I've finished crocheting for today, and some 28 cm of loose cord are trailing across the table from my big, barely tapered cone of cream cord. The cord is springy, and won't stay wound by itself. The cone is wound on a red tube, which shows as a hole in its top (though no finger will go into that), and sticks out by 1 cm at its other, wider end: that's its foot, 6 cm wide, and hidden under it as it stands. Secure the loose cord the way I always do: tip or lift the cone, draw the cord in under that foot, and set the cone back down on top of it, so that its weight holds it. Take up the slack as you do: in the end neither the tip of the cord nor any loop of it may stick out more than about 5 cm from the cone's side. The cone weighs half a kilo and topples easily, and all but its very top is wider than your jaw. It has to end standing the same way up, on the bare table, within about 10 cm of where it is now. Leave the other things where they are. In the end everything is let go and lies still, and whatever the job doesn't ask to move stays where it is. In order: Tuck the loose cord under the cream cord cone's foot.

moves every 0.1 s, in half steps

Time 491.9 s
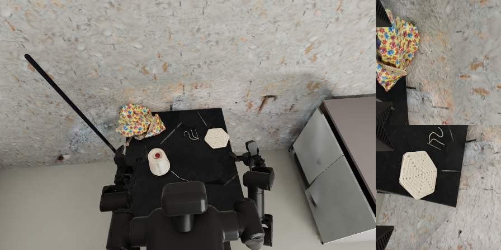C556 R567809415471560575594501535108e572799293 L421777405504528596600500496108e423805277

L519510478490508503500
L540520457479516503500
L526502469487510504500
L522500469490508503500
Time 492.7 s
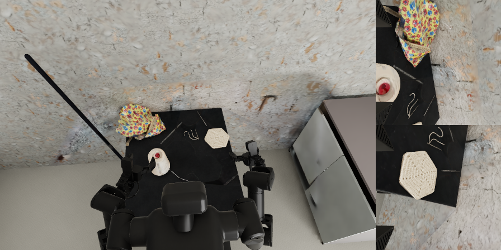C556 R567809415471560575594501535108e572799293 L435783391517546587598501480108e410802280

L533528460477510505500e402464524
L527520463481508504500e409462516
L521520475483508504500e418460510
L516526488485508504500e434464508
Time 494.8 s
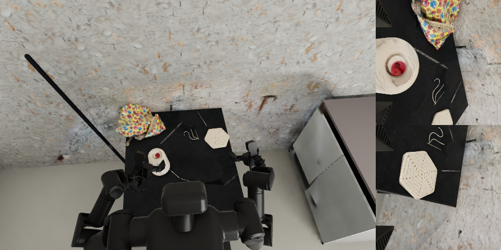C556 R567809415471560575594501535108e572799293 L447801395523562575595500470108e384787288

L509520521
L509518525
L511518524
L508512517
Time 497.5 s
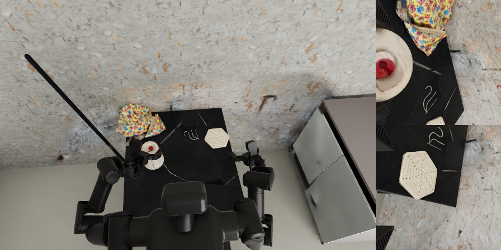C556 R567809415471560575594501535108e572799293 L440794409524563573595500469100e383782302

L424428555e444426531
L427426553
L438430546
L440432545
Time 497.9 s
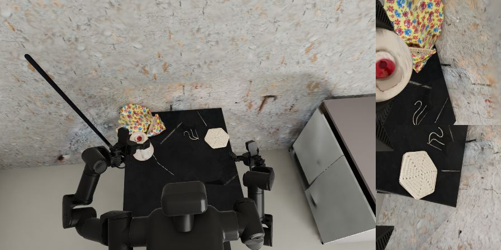C556 R567809415471560575594501535108e572799293 L427784418524563574595500469100e375771307

L447438539e469436518
L451442536e468436512
L460452531
L466456528
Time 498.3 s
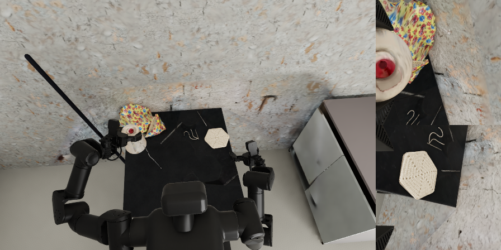C556 R567809415471560575594501535108e572799293 L417774424524563574595500469100e370761310

L482470516
L495480507e494484501
L504490502e494488499
L501488504
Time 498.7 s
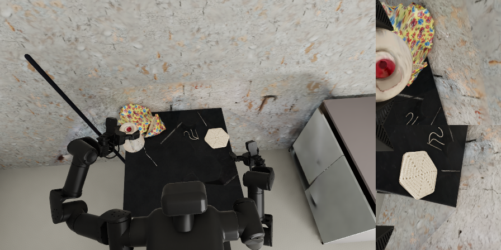C556 R567809415471560575594501535108e572799293 L414773426523563574595500470100e369758311

L503486504
L503486504
L503490504
L502494502
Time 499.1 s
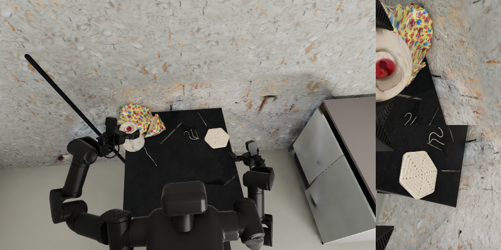C556 R567809415471560575594501535108e572799293 L414771426523563574595500470100e369758311

L502496502
hold
hold
hold
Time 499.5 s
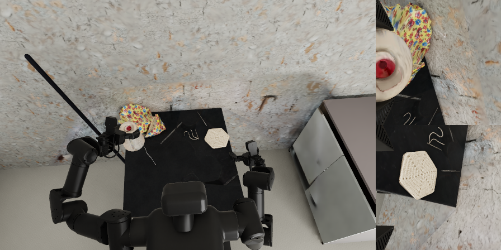C556 R567809415471560575594501535108e572799293 L415771426524562575595500470100e369758311

hold
L520500488
L537502477
L555504465
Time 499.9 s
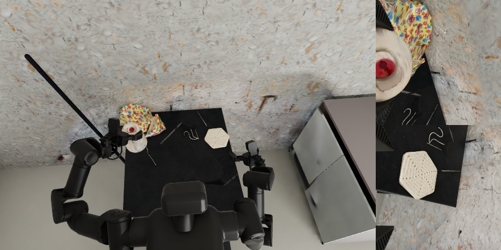C556 R567809415471560575594501535108e572799293 L420771423523562575595500470100e369759311

L557506461e497504492
L537504477e493494491
L534512474
L545514467
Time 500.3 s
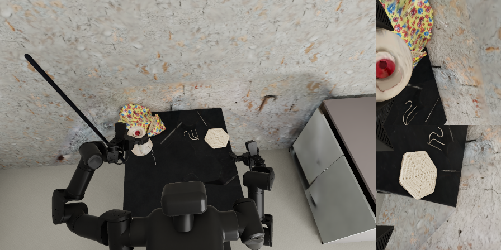C556 R567809415471560575594501535108e572799293 L429771418523562575596501470100e369760309

L555512465
L550520468
L551526466
L555530463
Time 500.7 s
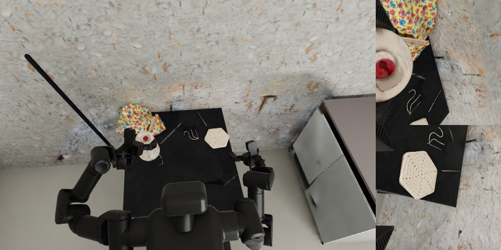C556 R567809415471560575594501535108e572799293 L439774411523562575595501470100e371764309

L553536464
L551544466
L547546468
L542550469
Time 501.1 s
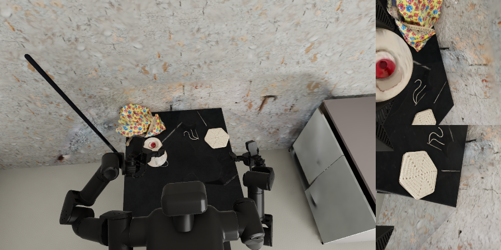C556 R567809415471560575594501535108e572799293 L449782405523561575595501470100e374770307

L542556471
L540556471
L536560472
L531562476
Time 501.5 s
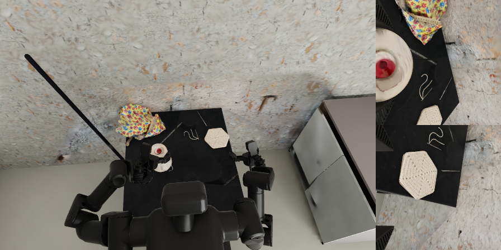C556 R567809415471560575594501535108e572799293 L455792401523561576596501470100e377776304

L532556474
L527546477
L522538483
L520534484
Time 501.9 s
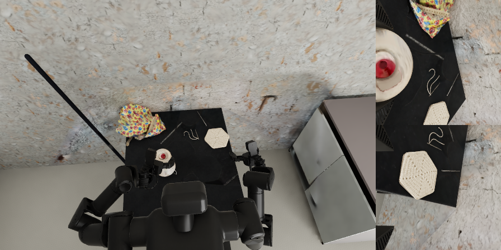C556 R567809415471560575594501535108e572799293 L460801398523562575595501470100e380781300

L518528486
L514520488
L509516489
L507516493
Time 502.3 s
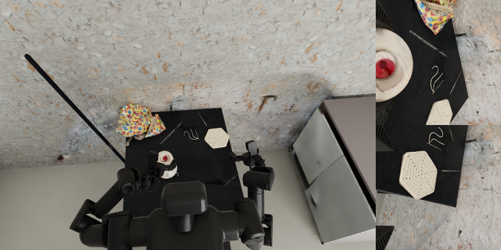C556 R567809415471560575594501535108e572799293 L462804397523562575595501470100e381783298

L507518493e511514491
L509518493e511514491
L507518493
L503514494
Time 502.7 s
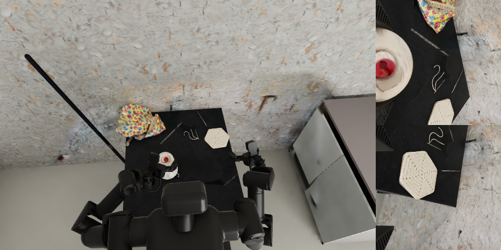C556 R567809415471560575594501535108e572799293 L463806397523562575595501470100e383784297

L503510494
L502504496
L500504498
L500504498
L501504496
L501504496
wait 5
